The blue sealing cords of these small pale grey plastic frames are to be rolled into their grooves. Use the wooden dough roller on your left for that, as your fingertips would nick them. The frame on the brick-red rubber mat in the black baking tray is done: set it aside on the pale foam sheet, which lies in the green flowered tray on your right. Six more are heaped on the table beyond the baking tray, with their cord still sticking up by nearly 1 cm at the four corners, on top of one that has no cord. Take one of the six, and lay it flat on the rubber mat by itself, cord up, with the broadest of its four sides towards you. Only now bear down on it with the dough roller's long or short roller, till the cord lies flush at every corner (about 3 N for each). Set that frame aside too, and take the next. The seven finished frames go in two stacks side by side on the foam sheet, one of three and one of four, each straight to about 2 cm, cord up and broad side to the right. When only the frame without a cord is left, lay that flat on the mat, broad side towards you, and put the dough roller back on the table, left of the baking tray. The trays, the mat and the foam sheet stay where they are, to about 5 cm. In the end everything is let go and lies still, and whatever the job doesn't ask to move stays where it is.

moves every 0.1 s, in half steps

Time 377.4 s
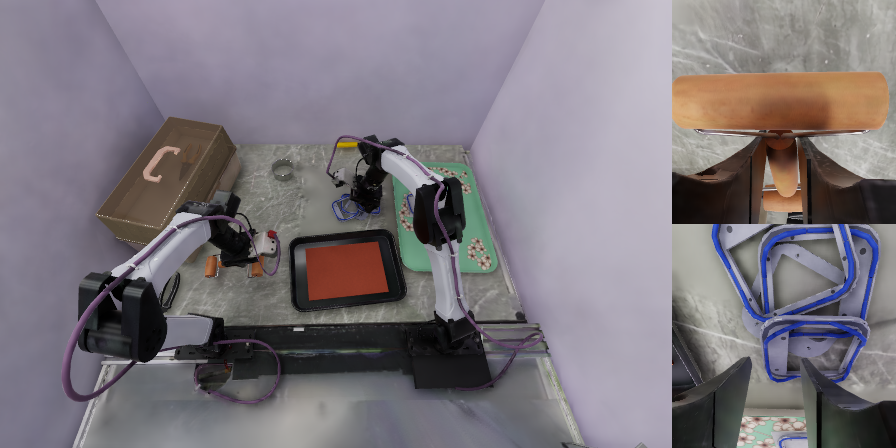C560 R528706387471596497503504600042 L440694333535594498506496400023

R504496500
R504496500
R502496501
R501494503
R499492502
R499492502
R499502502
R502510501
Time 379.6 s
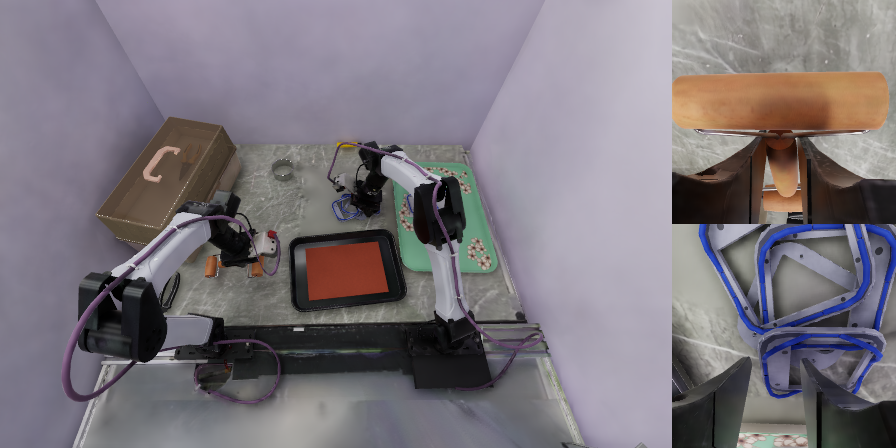C560 R529711386471596497504504600042 L440694333535594498506496400023

hold
hold
hold
R502498501500500500460
R501498503500500500460
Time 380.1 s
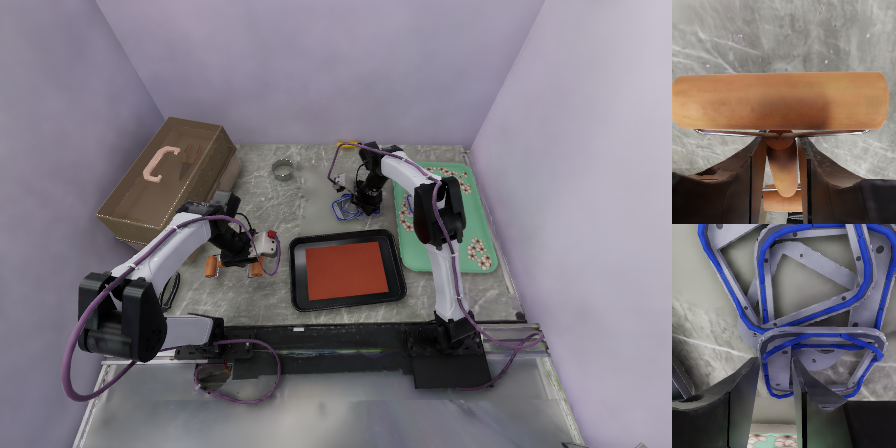C560 R529712386471596497504504600025 L440694333535594498506496400023

R501498503500500500472
R499498502500498500479
R499498502500498500479
R500498500500498500479
R499484502
R501472503
R501458503
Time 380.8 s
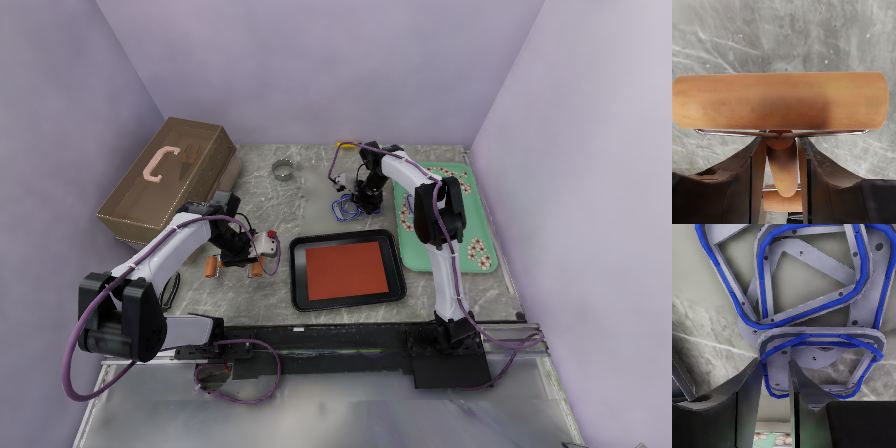C560 R529711386471596497505504600022 L440694333535594498506496400023

R502444505
R498428495
R496412482503498499490
R478428430503496490490
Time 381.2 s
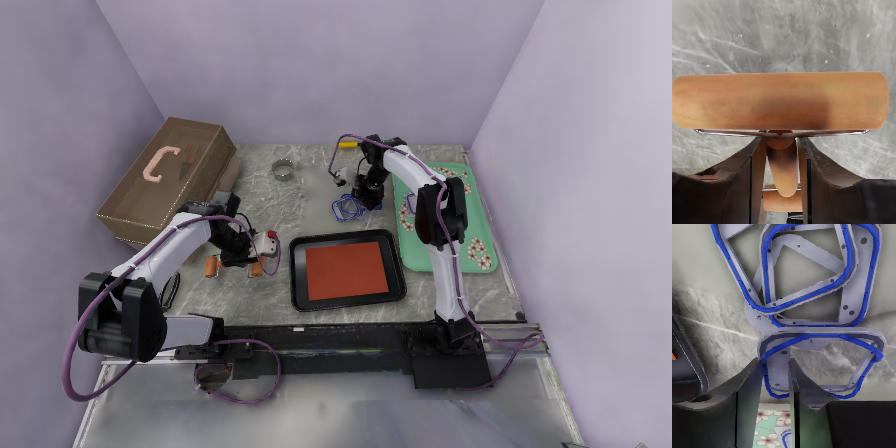C560 R529703386471596498505504600022 L440694333535594498506496400023

R458448386504492484490
R441482345502490479490
R428514336503488477490
R430534348507494479490
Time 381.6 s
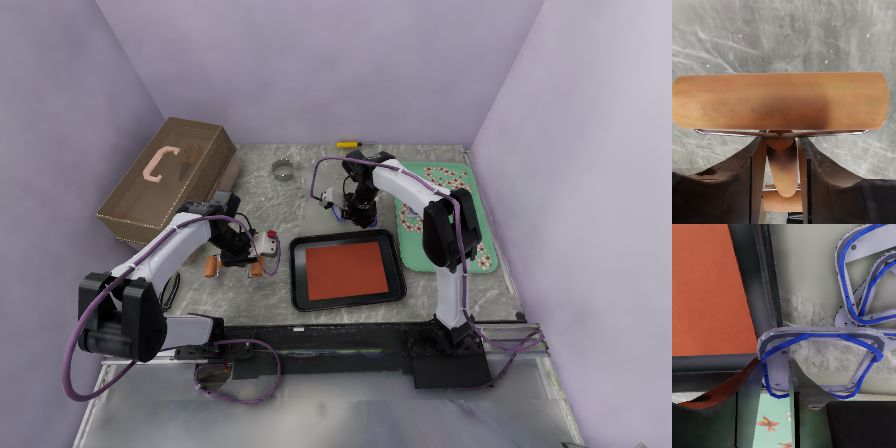C560 R521699361482598495496504600022 L440694333535594498506496400023

R441542358509498478490
R443540364511502479490
R440534365512502481490
R448532389512504486490
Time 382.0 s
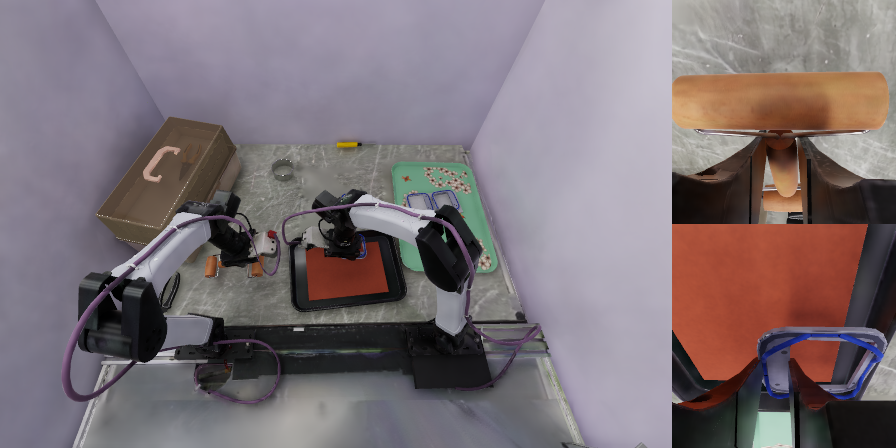C560 R512704337494600496490503599022 L440694333535594498506496400023

R461532410509506487490
R480536451509508491490
R492540480507510495490
R500534496505508496490
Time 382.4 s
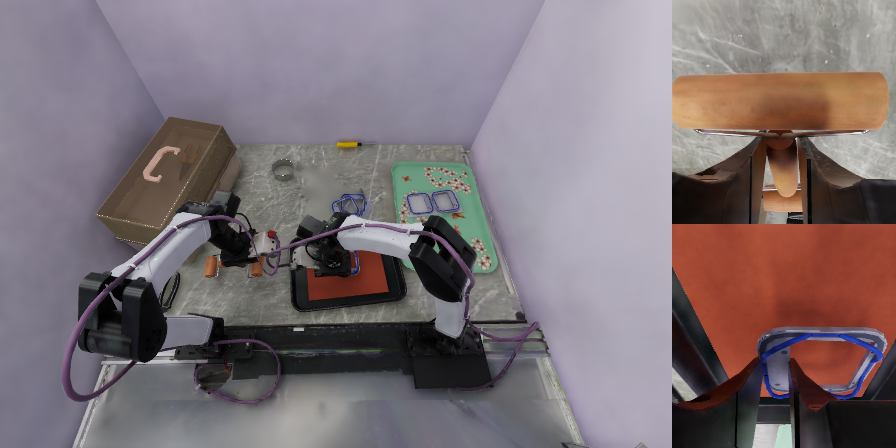C560 R508708328497600499491500600022 L440694333535594498506496400023

R501526498505506496490
R501522498
R504522497
R506522497
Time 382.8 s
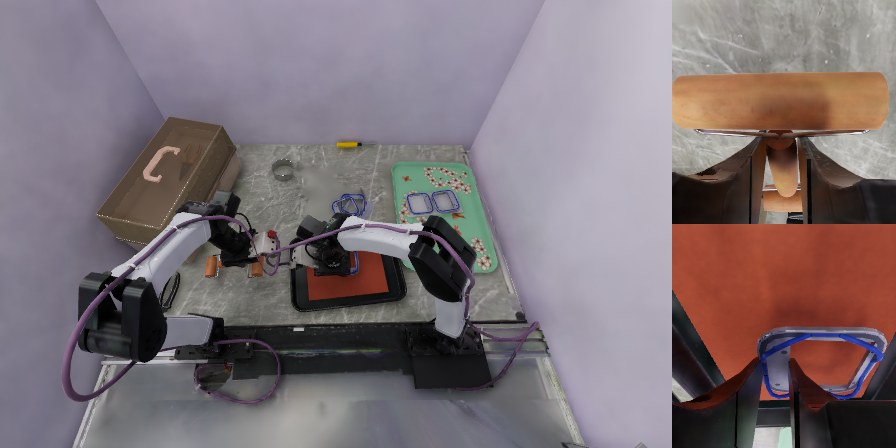C560 R507708328496600501493498600022 L440694333535594498506496400023

R507522495498500495490
R505520494498500495490
R503516495
R502512496
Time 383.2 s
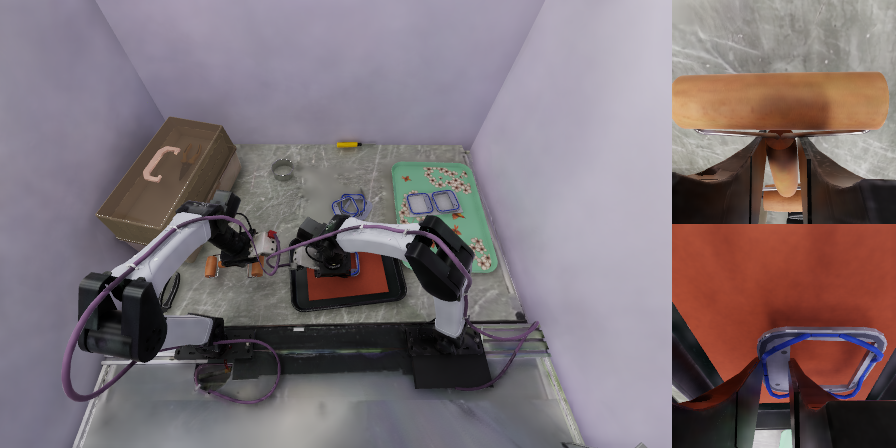C560 R508710328498600501494499600022 L440694333535594498506496400023

R500506496
hold
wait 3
R502504501
R502508501
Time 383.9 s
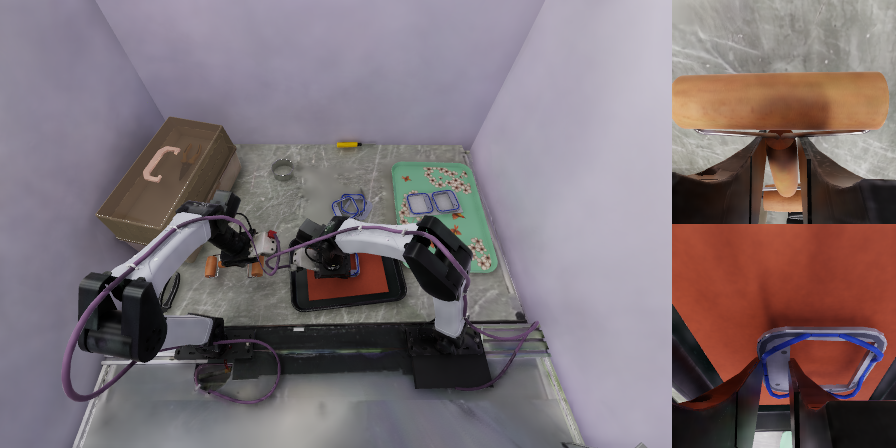C560 R508711328498600501494499600022 L440694333535594498506496400023

R503512499
R502514501
R502512501
R501510503
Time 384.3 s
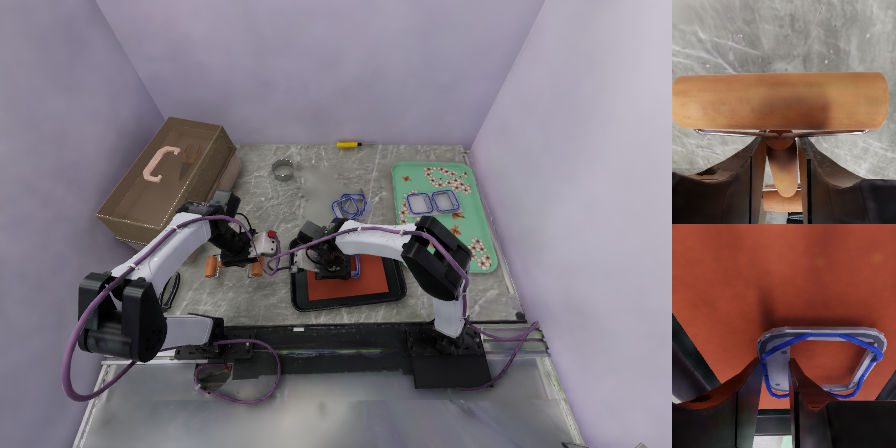C560 R509713327499600501494499600022 L440694333535594498506496400023

R501506503
R499504502
R501504503500500500515
R501504503500500500515
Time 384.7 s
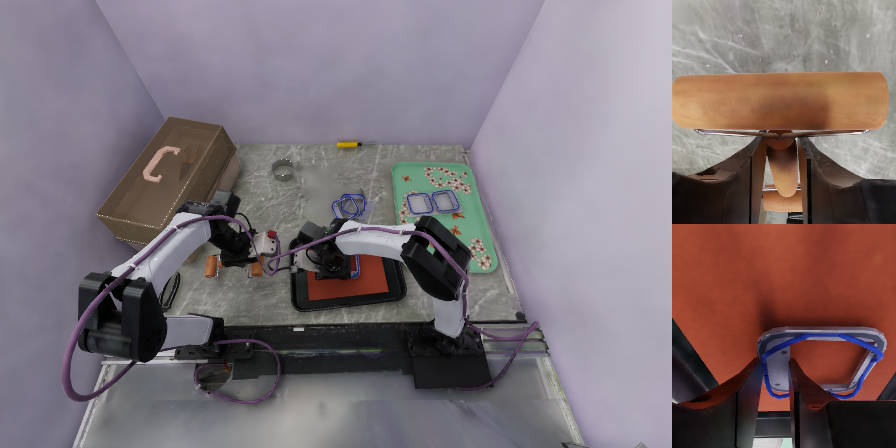C560 R509713328498600501494499600028 L440694333535594498506496400023

R502502501500500500514
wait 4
R500486500
R500472500
R500456500
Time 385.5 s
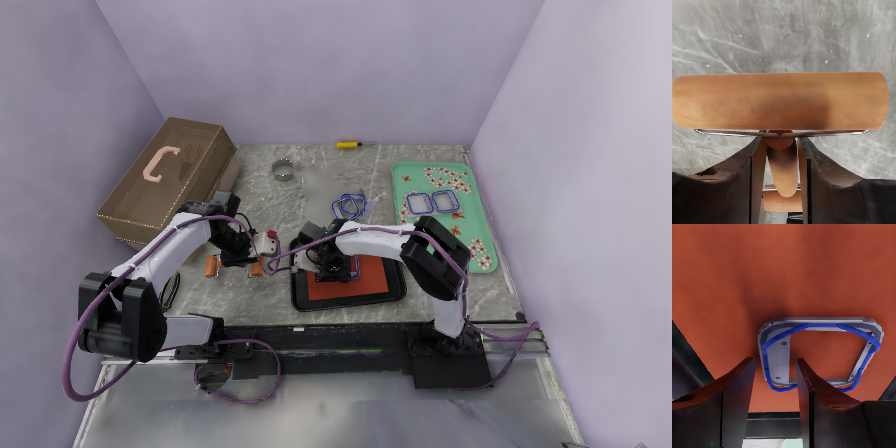C560 R509713327499600501494499600035 L440694333535594498506496400023

R496440503
R498424521501504512500
R498412542502510522500
R515408587505522539500
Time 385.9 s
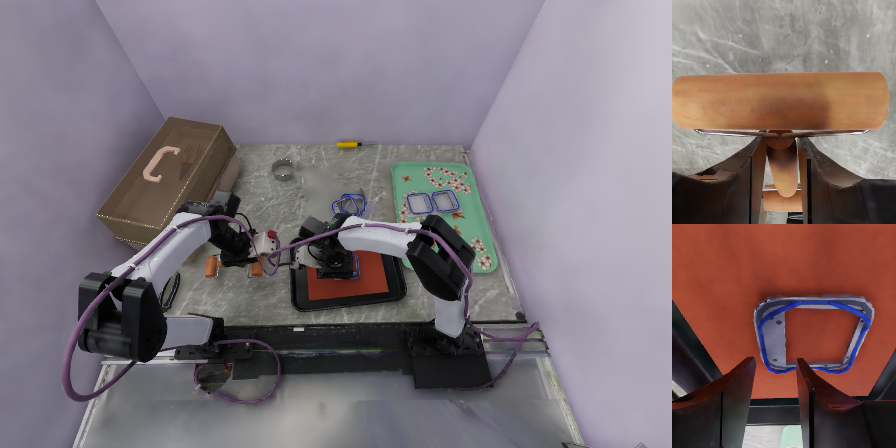C560 R511708330498600500497500600035 L440694333535594498506496400023

R526408622505530550500
R529410646507532560500 L528500503501500507490
R525414655510530564500 L554500504501500512490
R510414657516526569500 L602498508501500523490
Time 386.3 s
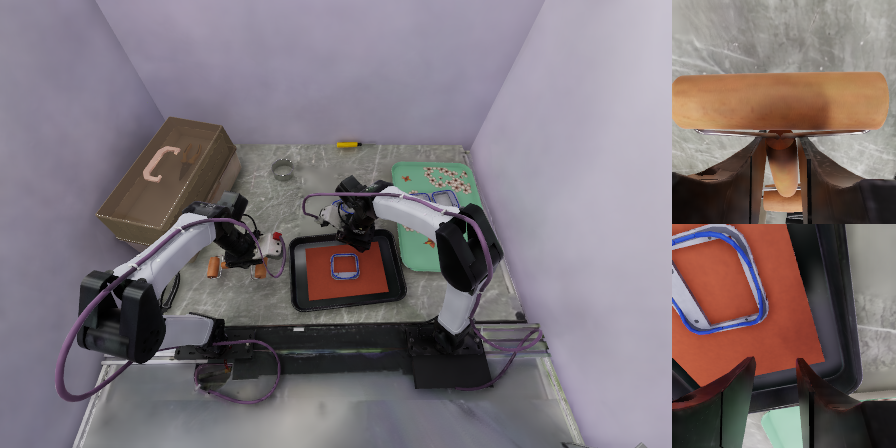C560 R522701351479598504521501598035 L444694331531595496504495400023

R504410660522524570500 L637496518504496531490
R502408659526524570500 L660490532509488539490
R502406659530522568500 L667488540513482541490
R495420635528516558500 L659490538514476541490
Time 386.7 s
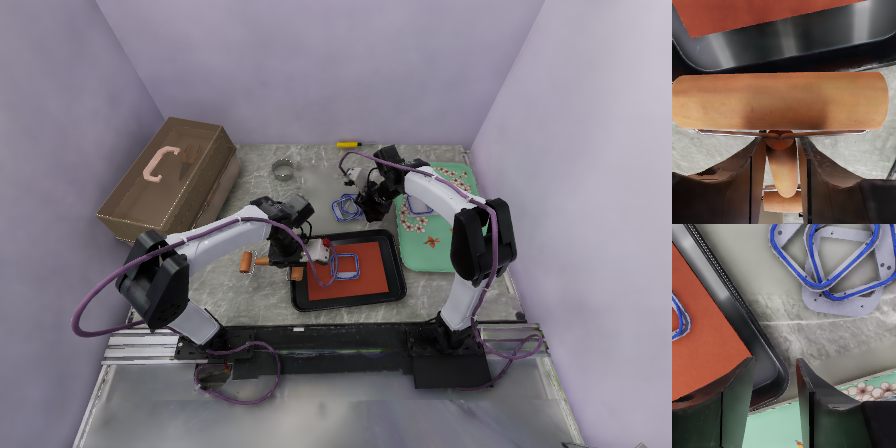C560 R528692374456588519539500592035 L471694333513599494498495400023

R487434611524512549500 L647492530513476543490
R477450569517502536500 L608504518510478537490
R472456544513498527500 L575514508507482533490
R471458530512496520500 L538524500506486528490
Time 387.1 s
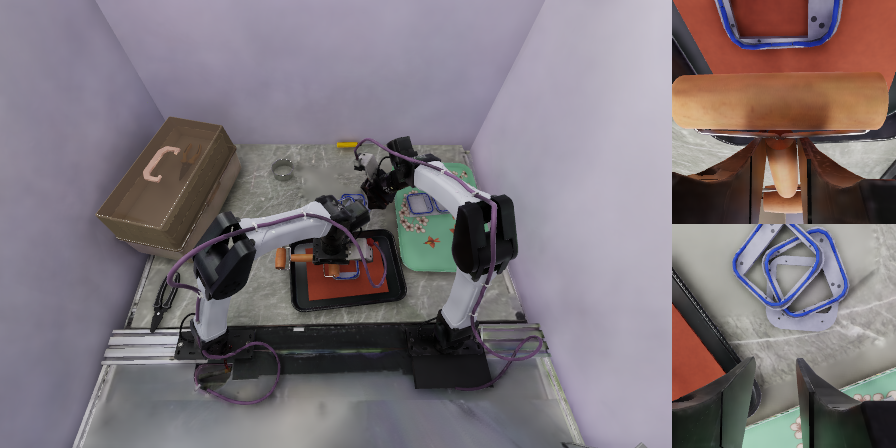C560 R529690382447581525543500590035 L492697336499600498504498400023

R475458525510498516500 L526526502506490523490
R480460526510498515500 L514516503505494516490
R483466523510498512500 L507504504506496510490
R491480513505498507500 L502492501506498505490
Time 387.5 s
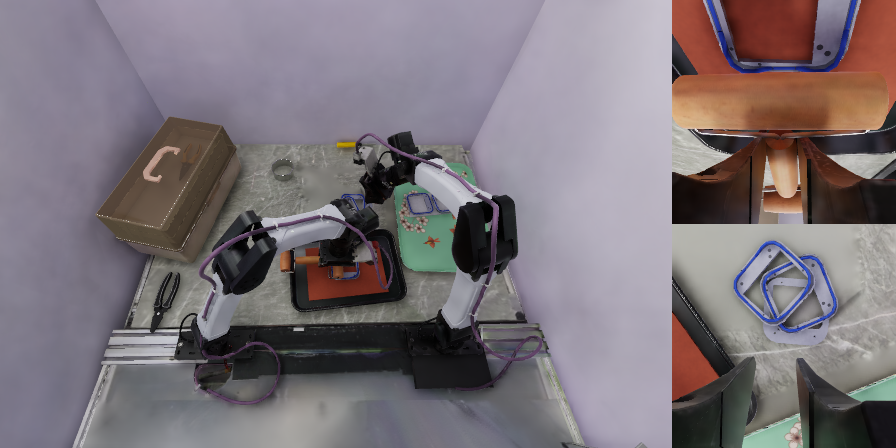C560 R526685385442577528542499591035 L494702336492600497508498400023

R497494505 L501488503507500504490
L503488504505500503490
L503488504505500503490
R503504499 L504488502
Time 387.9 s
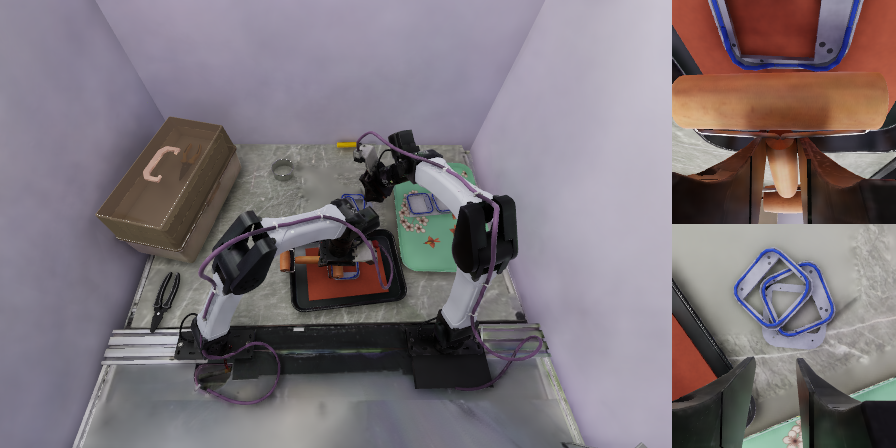C560 R526684385441576528542499591035 L494701337491600499509500400023

R504504497 L504492502
R503502499
hold
hold
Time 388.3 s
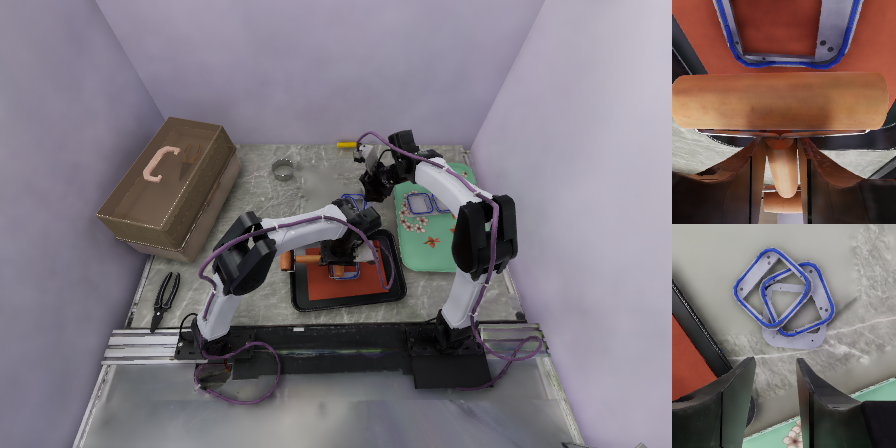C560 R526684385441576528542499591035 L494700337490600500509501400023

R502502496
R502502496
R502502496
R502502496 L497516501495502504490
R502502496 L494530499494506508490
R502502496 L491544495492506511490
L487554491490506515490
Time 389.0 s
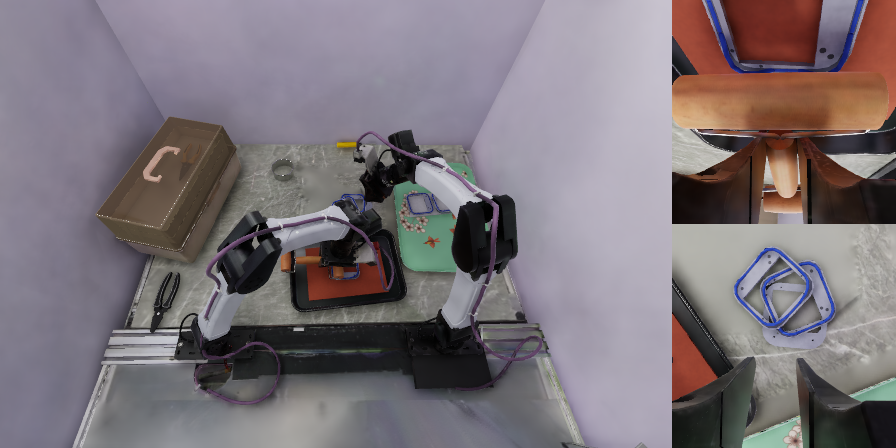C560 R526684385441576528542499591035 L494703336487599498509499400023

L480560487486506518490
L473566486485504519490
L465560481485504519490
L454568476484506521490
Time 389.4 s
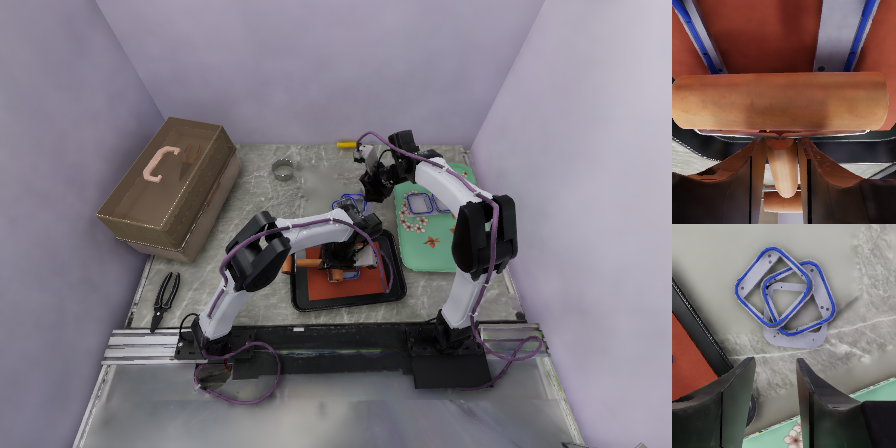C560 R526684385441576528542500591035 L494707336483599496508497400023

L444564473484506521490
L440556473484506518490
L461526484489504508490
L479498493496504498490
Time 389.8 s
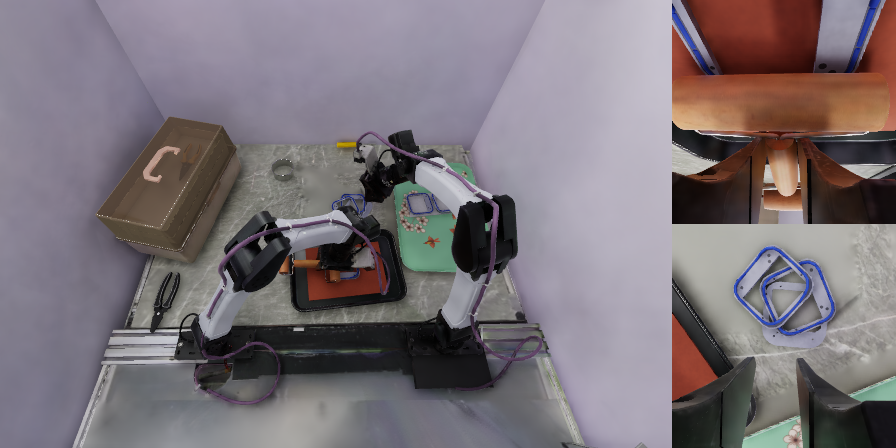C560 R526684385441576528542499591035 L492708336482598497508498400023

L501482498498504495490
L519466503503504490490
L537466503501504489490
L550466504501502489490
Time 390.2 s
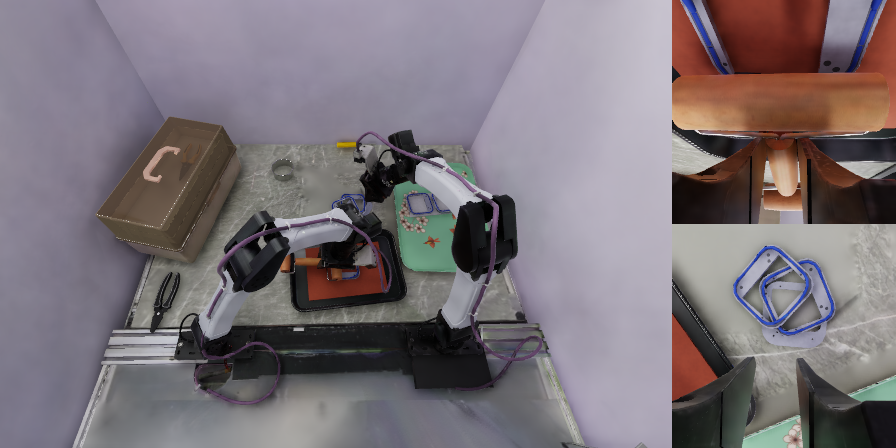C560 R526684385441576528542499591035 L495705338485599499508500400023

L565478500499502493490
L570498492
L560514484493502505490
L546518481490500506490
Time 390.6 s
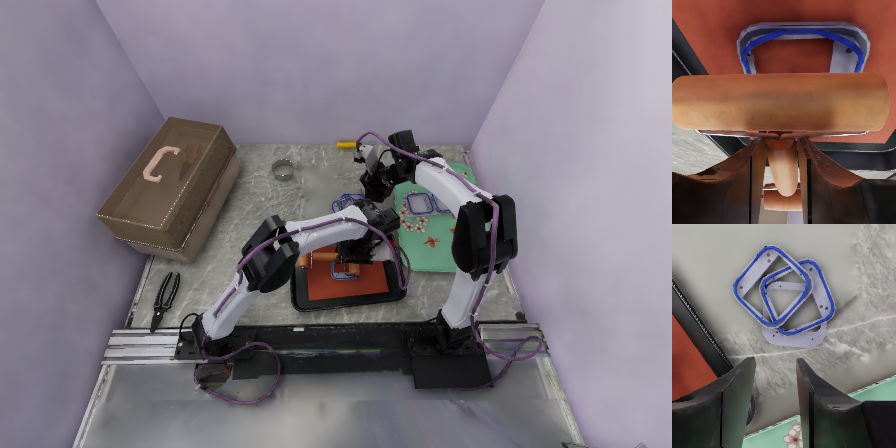C560 R526684385441576528542499591035 L506702340489599502506503400023

L518514482489498508490
L503510486492498507490
L490520484491498509490
L484530483490498511490
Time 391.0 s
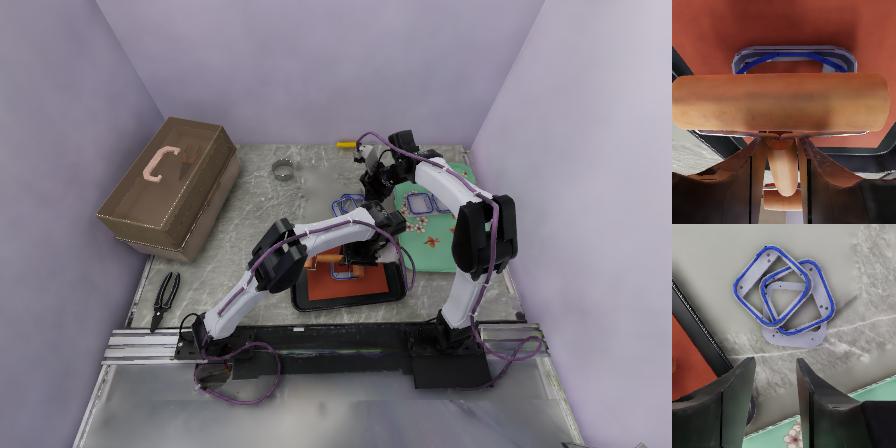C560 R526684385441576528542499591035 L509704339487599500506501400023

L481552481487498516490
L477568479485498519490
L478570477483500520490
L477578475482500522490
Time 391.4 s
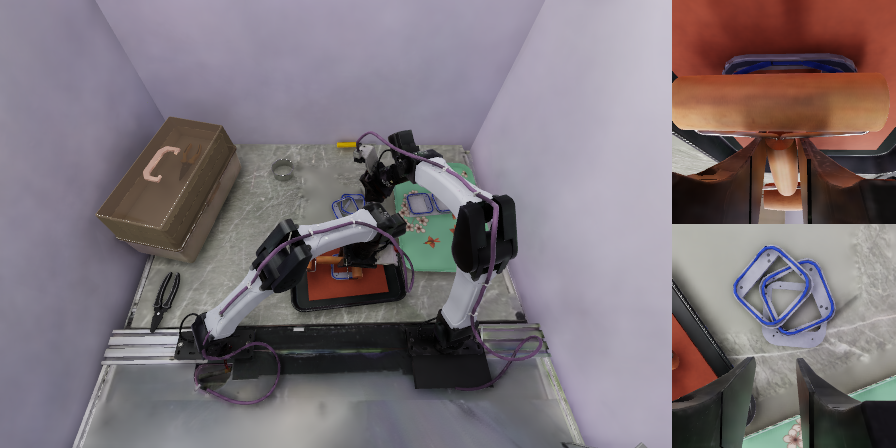C560 R526684385441576528542499591035 L509707338483598498506499400023

L483578473483500523490
L489572474485500519490
L502528483493498505490
L514494491497498492490
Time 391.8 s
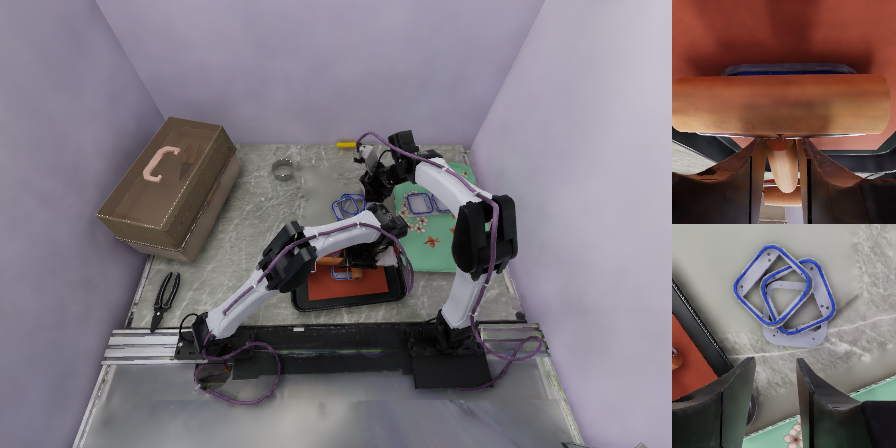C560 R526685385441576528542499591035 L509708338479598497506498400023

L505470496502500483490
L495446497505500478490
L475428496505500478490
L460412495503500481490
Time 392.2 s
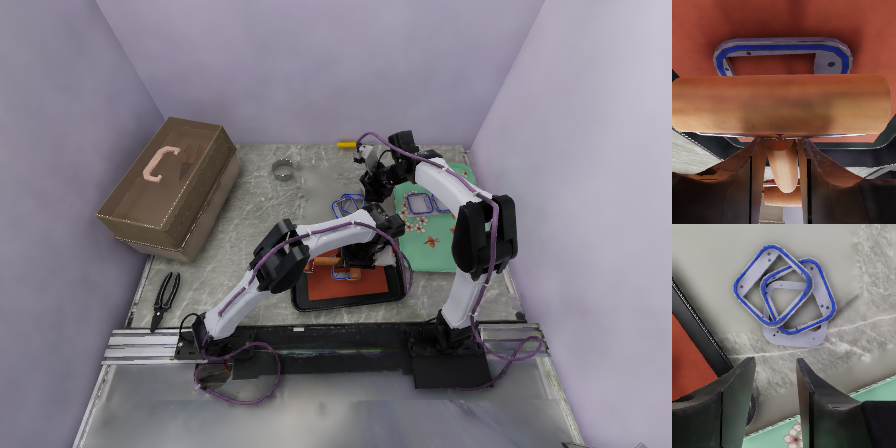C560 R526685385441576528542499591035 L507703337483599499507500400023

L428412496501500480490
L392422495500500482490
L350454494498502474490
L337476496500504462490
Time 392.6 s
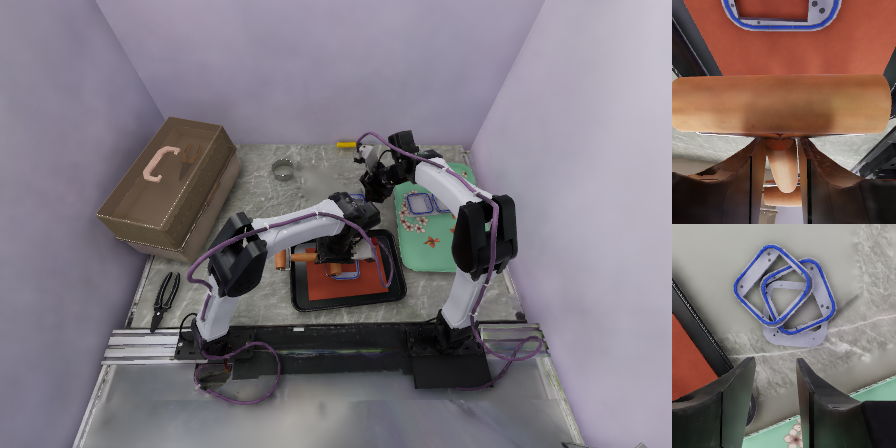C560 R526685385441576528542499591035 L487692335489599498510499400023

R488506480496514491500 L336498498501506451490
R477516458492528485500 L349510504504510446490
R459524427484548474500 L365518508505512444490
R444522414481564467500 L372524507506516446490
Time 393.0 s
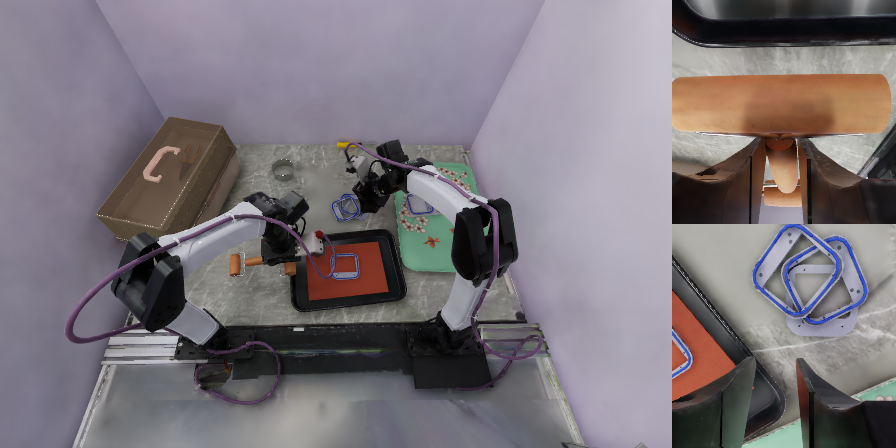C560 R522689376452584527550502586035 L457691333510600498515496401023

R444522414478578464500 L405522504506520454490
R453530410472588463500 L436518502505522460490
R467538404463596463500 L481514501504524471490
R467542404460598463500 L507514499503522477490
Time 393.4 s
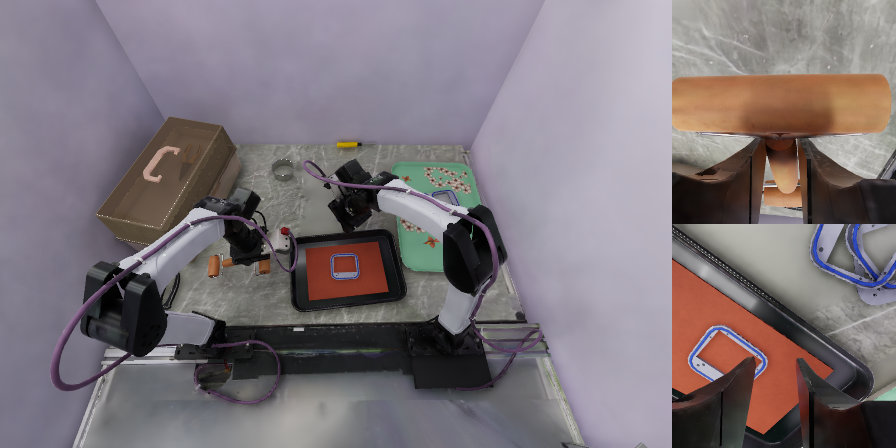C560 R511693359475593525575502566035 L443692334523597499513496401023

R462546405457598466495 L518514496502518483490
R458548399453596469495 L517514493502514488490
R463544402455590474495 L514512496501510489490
R464538409457584478500 L512512495501506489490
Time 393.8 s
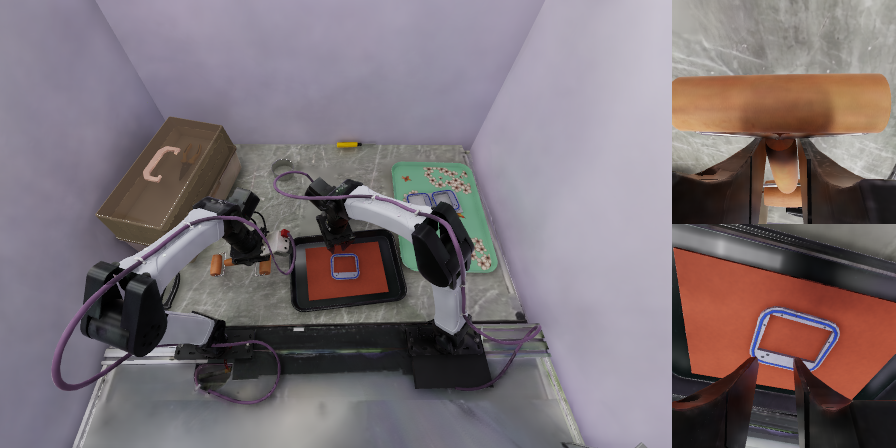C560 R503701344495599510595502532030 L445693334526597498508496400023

R479534437468566483500 L511508497500504491490
R485534460476548490500 L507504499501502494490
R492524480486530493500 L504500502
R496516491491518495500
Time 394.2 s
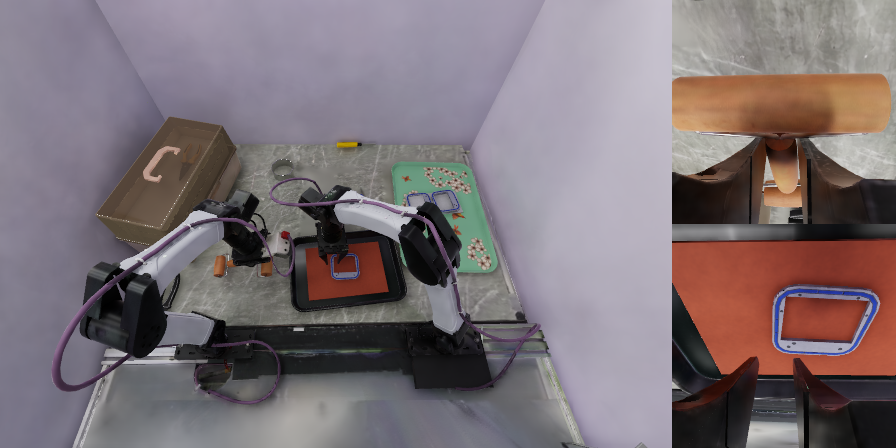C560 R501704337500600500599500511030 L446694334529596498505496400023

R498512495494510495500
R501512498494508495500
R502512496494504495500
R502512496494504495500
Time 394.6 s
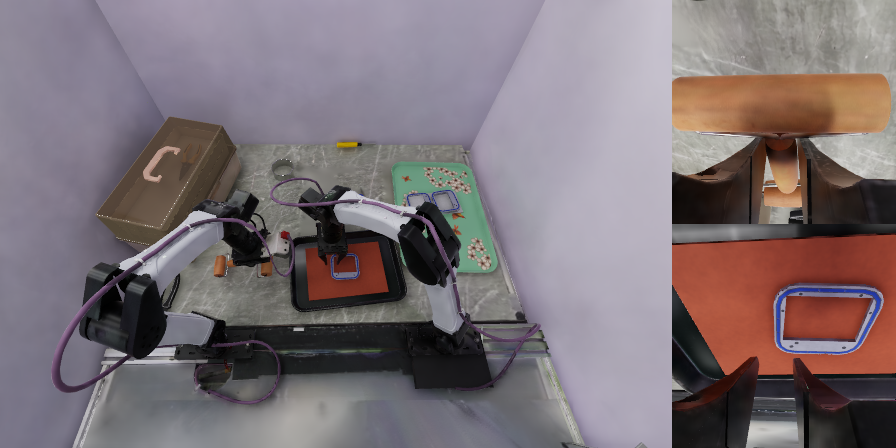C560 R501705337500600499600500509030 L446694334530595498506496400023

R501510498496502495500
hold
R496496503
R496494503
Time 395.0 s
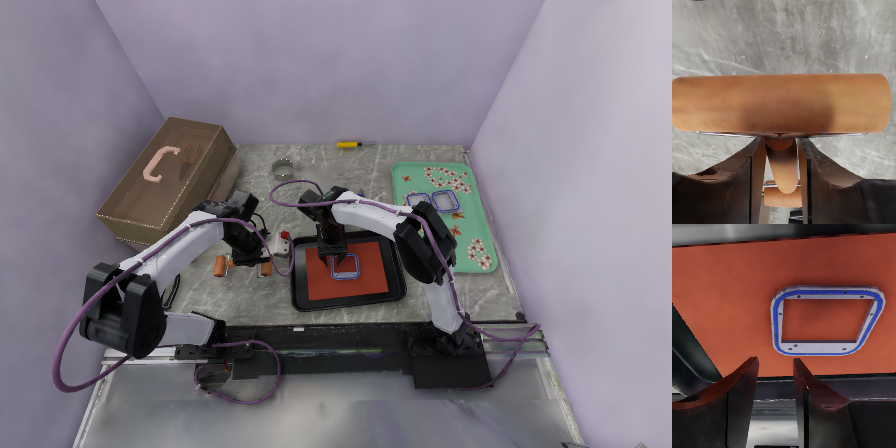C560 R501706337502600498600498508030 L446694334530595498506496400023

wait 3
R501510503
R502522505
R502522505
R501530507
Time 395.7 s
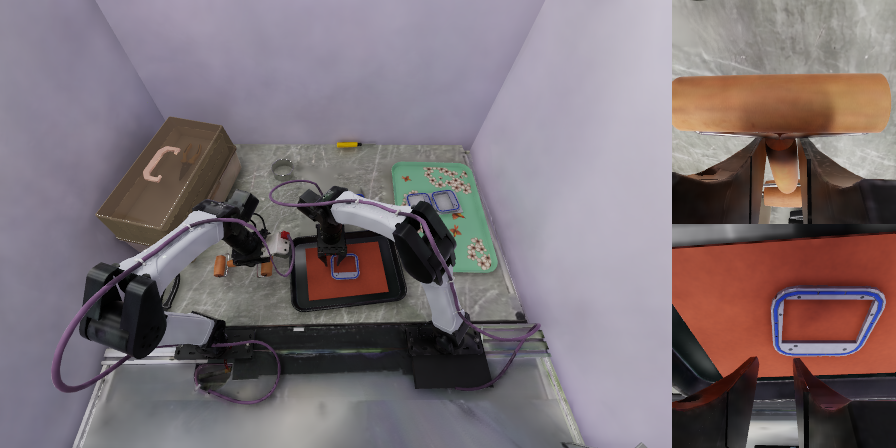C560 R501706337502600497600498508030 L446694334530595498506496400023

R503534506
R503534506
R506534505
R509536505
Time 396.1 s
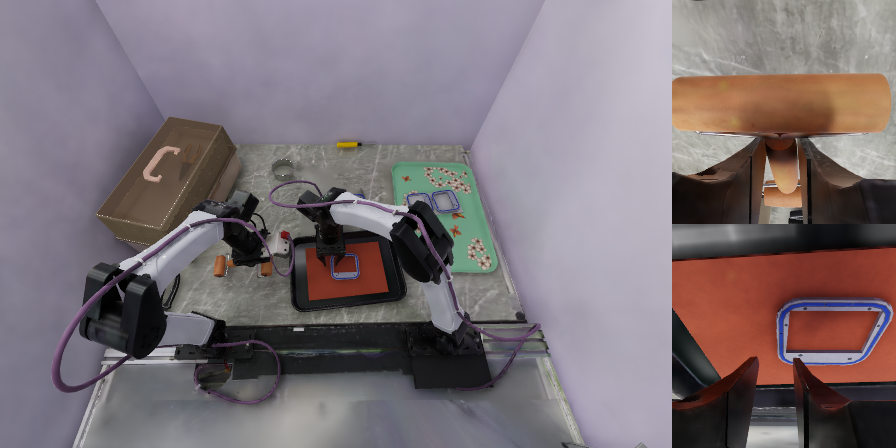C560 R500708338501600498600499507030 L446694334530595498506496400023

R512536504
R512534502
R512534502
R512530502
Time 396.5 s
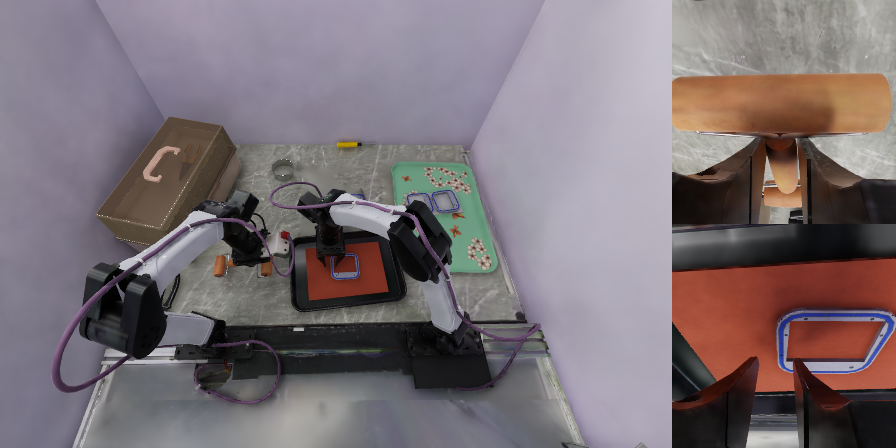C560 R500711338501600498600499507030 L446694334530596498506496400023

R512530502
R512526502
R513524500
R513522500
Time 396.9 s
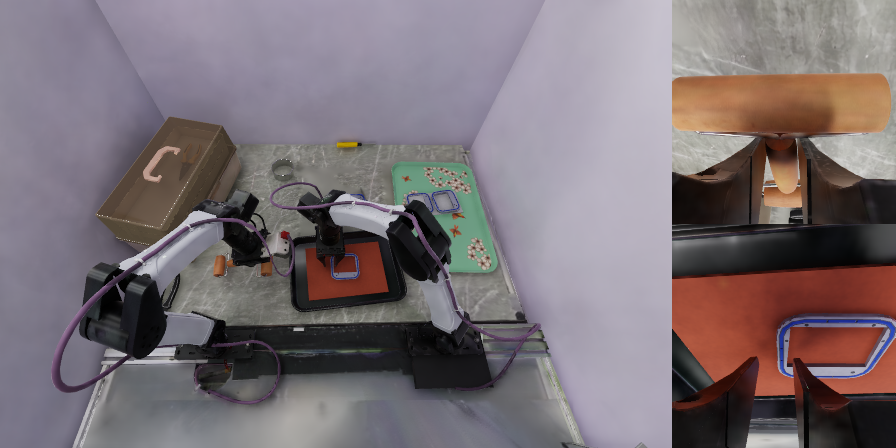C560 R500711338501600498600499507030 L446694334529596498506496400023

R514520498
R514520498
R512518499
R506510501
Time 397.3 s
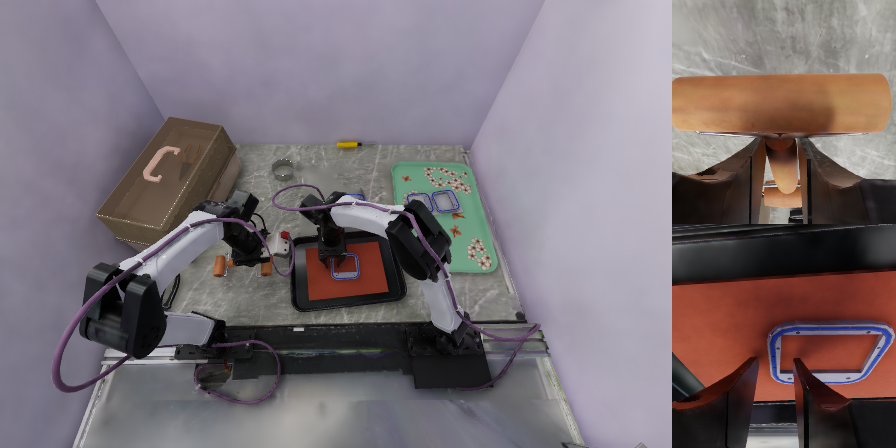C560 R502714338502600497600498507030 L446694334529596498506496400023

R502504501
hold
hold
hold
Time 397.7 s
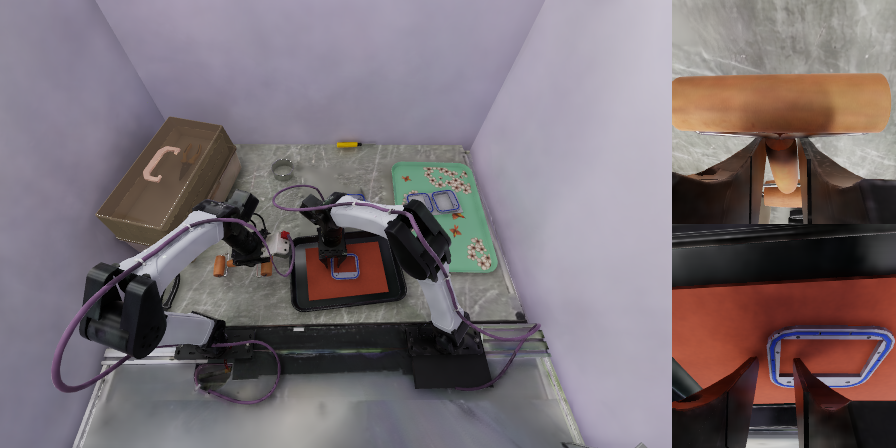C560 R501714338502600497600498508030 L446694334529596498506496400023

hold
R501500498498500499470
R501500498498500499470
R500498500500500500482
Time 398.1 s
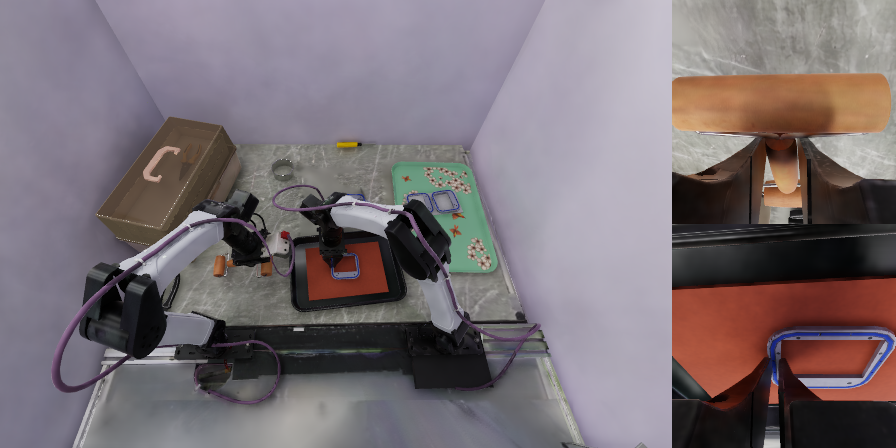C560 R501714338502600498600498508008 L446694334529596498506496400023

R500500500500500500493
R500500500500500500493
R500500500500500500493
R500486500
R500474500
R500458500
R497444501
R503426511502492501493
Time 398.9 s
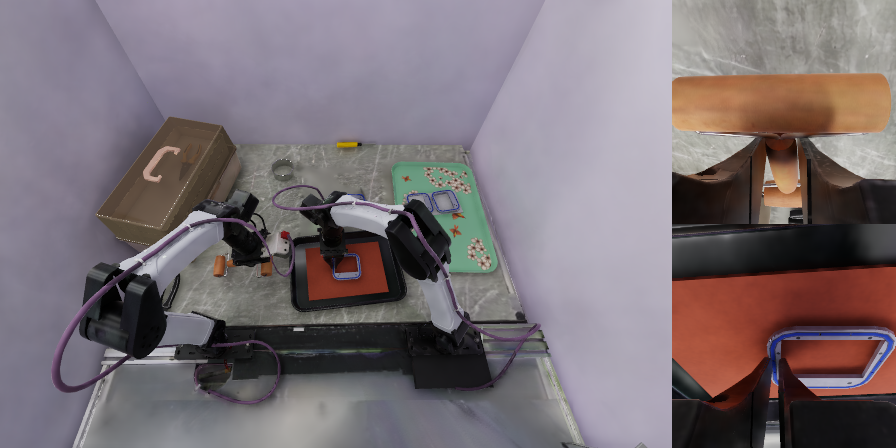C560 R502713338504600496600497508008 L446694334529596498506496400023

R510412519503484504493
R550420538503460504493
R586432556503438504493
R616444572504422505493
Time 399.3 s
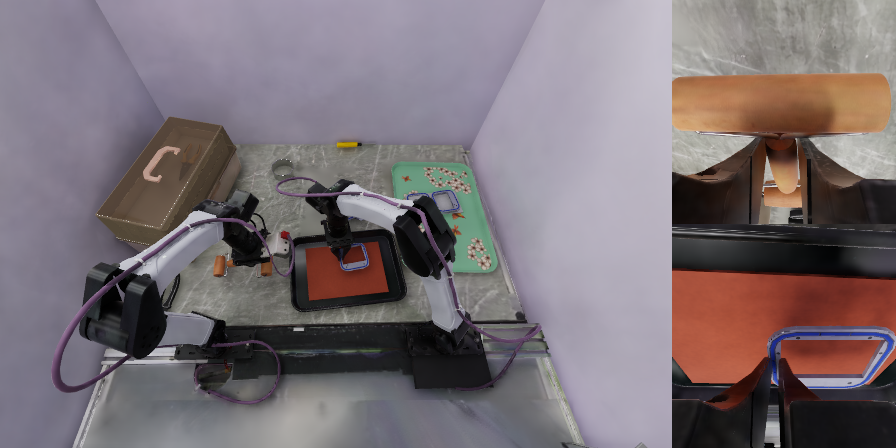C560 R509707344504600495597497524008 L446694334529596498506496400023

R629454581503412506493
R637466579503404504493
R638474577504398502493
R637476574504396502493
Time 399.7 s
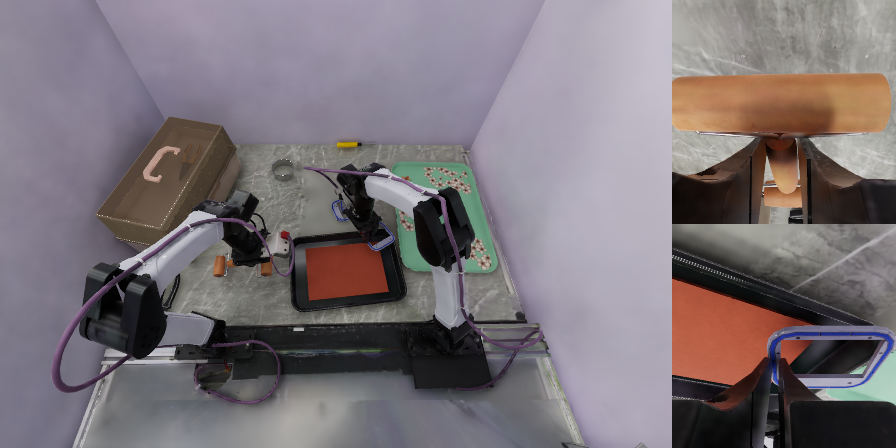C560 R530706356504600495581500559008 L446694334529596498506496400023

R635476578504394502493
R633472586507394504493
R633472590507394504493
R633474590508394502493
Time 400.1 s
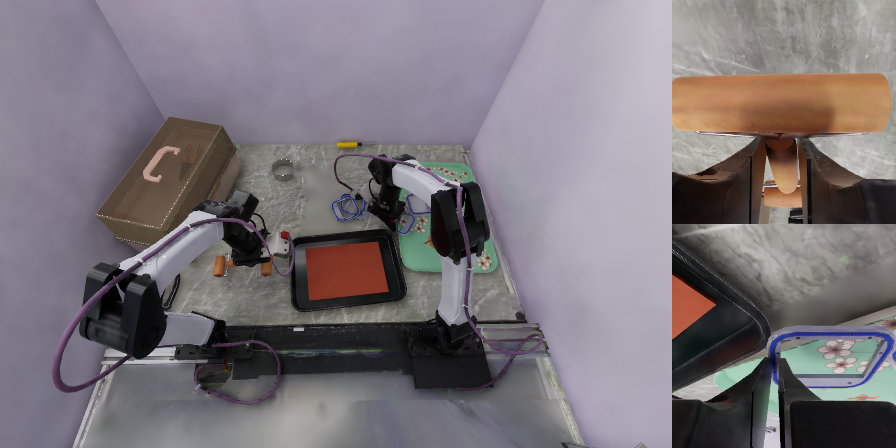C560 R552706367503600495548503588008 L446694334529596498506496400023

R631474594508394502493
R620474594510398503493
R612476597511402501493
R580492576507420499493
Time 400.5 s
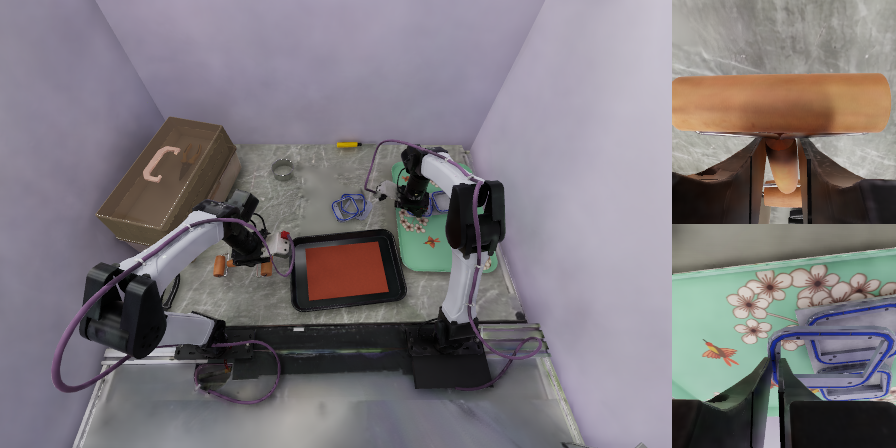C560 R572704379502600499508501600008 L446694334529596498506496400023

R551508554504436497493
R519520533503454499493
R503522529505468498493
R497512523507480499493
